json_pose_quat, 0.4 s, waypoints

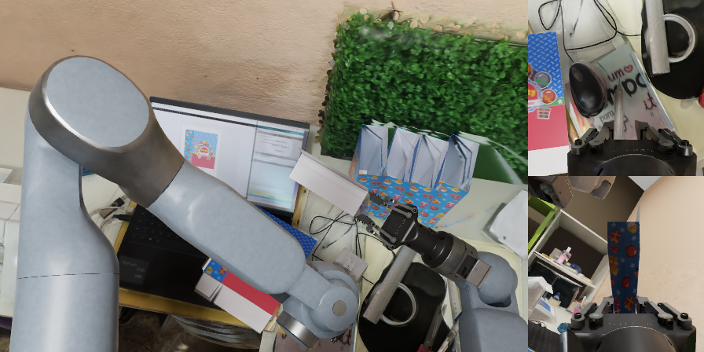R 464 -41 240, 25 92 30, 80 -37 47, 29. L 268 -26 86, 9 -11 -99, -49 -87 5, 29. Camera 98 55 930, 48 9 -87, 18 -98 0
{"right": {"position": [0.464, -0.041, 0.240], "rotation": [0.308, -0.363, -0.467, -0.745], "gripper": 0.029}, "left": {"position": [0.268, -0.026, 0.086], "rotation": [0.042, 0.965, -0.252, 0.058], "gripper": 0.029}}

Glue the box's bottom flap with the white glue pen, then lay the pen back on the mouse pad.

{"right": {"rotation": [0.308, -0.363, -0.466, -0.745], "gripper": 0.000}, "left": {"position": [0.283, -0.033, 0.011], "rotation": [0.046, 0.964, -0.250, 0.073], "gripper": 0.031}}
